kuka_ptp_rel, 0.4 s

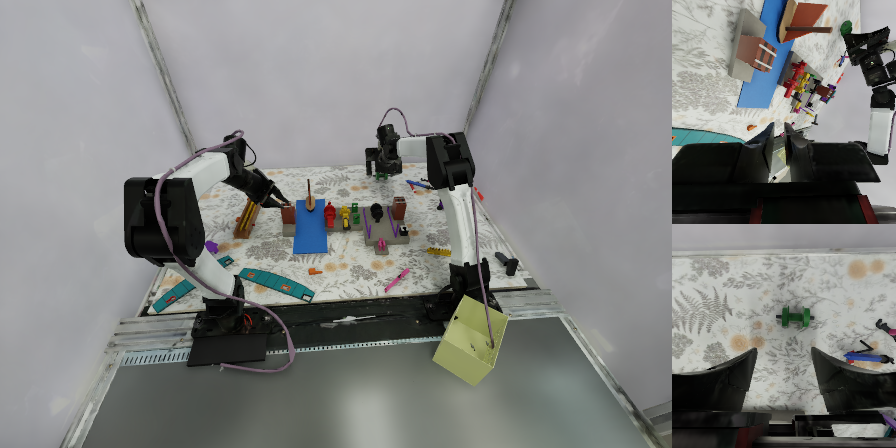R joints 13 132 105 -18 10 9, 577 -186 71, 72 1 -70, 1 -100 -1, 85. L joints -6 75 59 -41 27 -47, 291 179 177, 44 -49 -75, 38 -65 65, 17. Camera -381 67 707, 73 -6 -69, -8 -100 0

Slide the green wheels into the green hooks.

R: PTP_REL {A1 -1.18, A2 2.47, A3 2.90, A4 -0.46, A5 -0.23, A6 -0.30}
R: GRIP(85.3)
L: GRIP(18.3)
